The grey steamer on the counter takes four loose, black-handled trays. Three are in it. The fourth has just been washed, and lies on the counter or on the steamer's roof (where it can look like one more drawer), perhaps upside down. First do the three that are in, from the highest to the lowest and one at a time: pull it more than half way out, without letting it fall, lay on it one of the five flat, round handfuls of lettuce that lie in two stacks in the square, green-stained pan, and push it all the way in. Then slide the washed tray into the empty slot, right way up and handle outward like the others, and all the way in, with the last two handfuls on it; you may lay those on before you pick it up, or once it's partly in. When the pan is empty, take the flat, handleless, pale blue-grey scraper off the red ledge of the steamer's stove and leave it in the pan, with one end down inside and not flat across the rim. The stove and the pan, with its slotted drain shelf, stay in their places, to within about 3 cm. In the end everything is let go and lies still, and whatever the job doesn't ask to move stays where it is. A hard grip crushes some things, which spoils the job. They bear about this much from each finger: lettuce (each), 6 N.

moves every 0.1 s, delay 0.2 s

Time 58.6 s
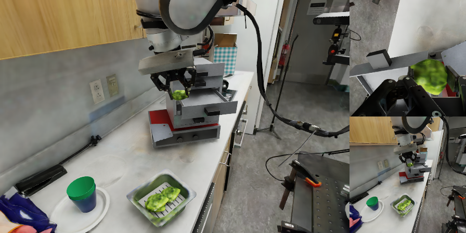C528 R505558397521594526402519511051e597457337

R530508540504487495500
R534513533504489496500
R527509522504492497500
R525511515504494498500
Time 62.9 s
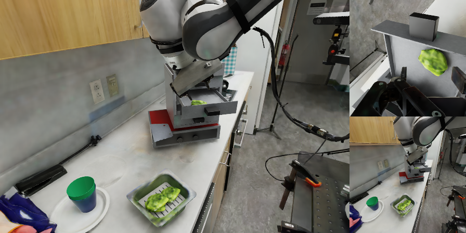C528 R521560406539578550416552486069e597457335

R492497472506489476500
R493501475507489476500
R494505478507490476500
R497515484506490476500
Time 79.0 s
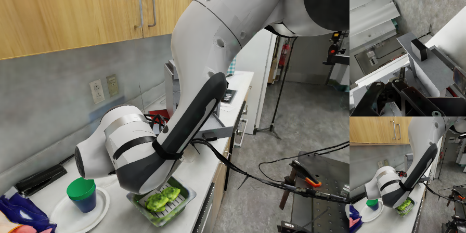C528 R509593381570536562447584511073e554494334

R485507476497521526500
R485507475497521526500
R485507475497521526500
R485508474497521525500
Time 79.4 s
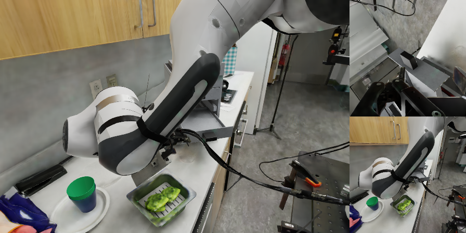C528 R505595376569550551433572519073e555492336

R485509473497521525500
R486510472497521525500
R488511471497521525500
R490511470498521524500
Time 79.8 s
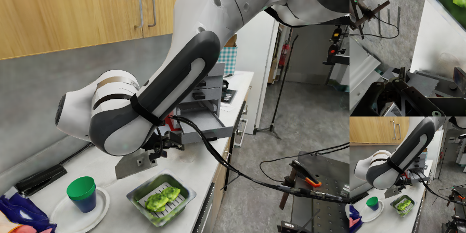C528 R498597370563567540423556530073e557489338

R491510470498521524500
R492509469497521524500
R492509469497522524500
R492510469497522524500
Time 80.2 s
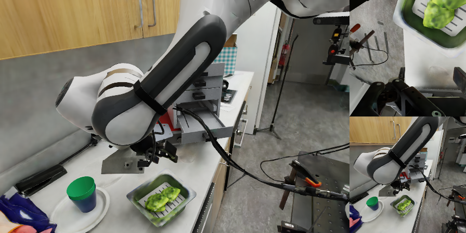C528 R492601364552580530417538542073e560485339

R492510469497522524500
R492513469497522523500
R493513470497520521500
R496511474497518517500
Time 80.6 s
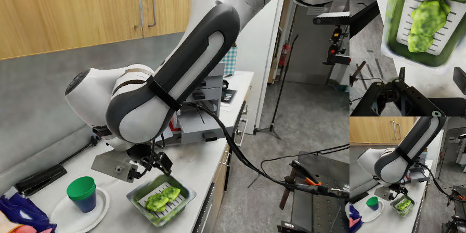C528 R486606356536591521419519555073e564481339

R498509478497516514500
R499507481497514511500
R499505484497513510500
R499503486497511508500
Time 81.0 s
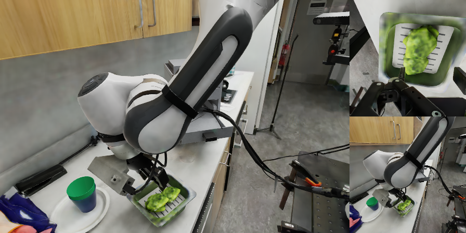C528 R483611350524596518423507564073e566479339

R500501487497511507500
R500501487497510507500
R500501487497510507500e506492495
R500502487497510507500e505493494
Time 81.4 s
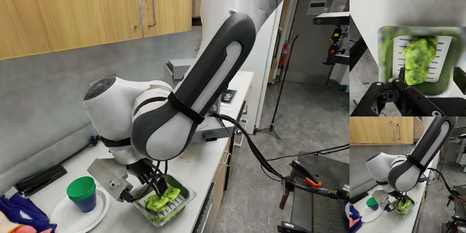C528 R481614348519597516426503567073e566479339

R501500490498509506500
R502497492498508504500
R504495494498508503500
R504494496498508503500
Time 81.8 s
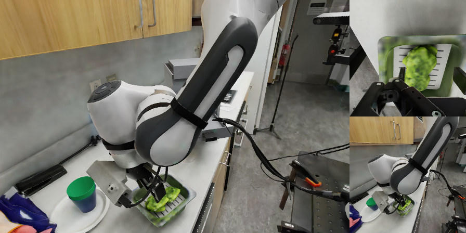C528 R480616346515598514428501569073e566479338

R504494497498507503500
R504494496498507503500
R504494497499506502500
R504496498499504501500
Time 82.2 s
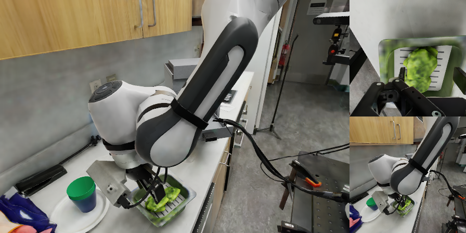C528 R480616345514598513430501571073e566478337

R503498499
hold
hold
R499502501
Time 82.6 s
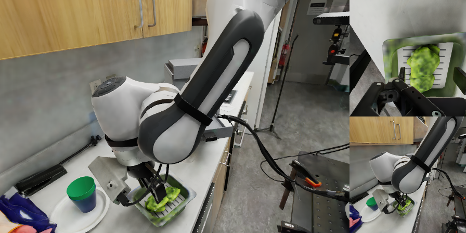C528 R481614344513598512433500574073e567476337

R498502501
R498501501
R498501500
R498501499
R498501499
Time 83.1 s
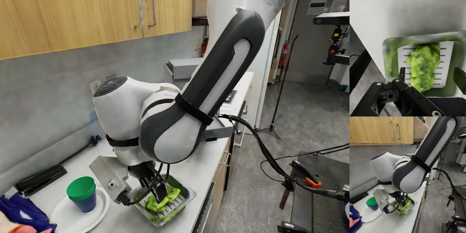C528 R481614344513598512433500574073e567476337

R498501499
R498509500
R499517500
R499516501
R500520502
R500520504
R500519505
R499514505e492507495
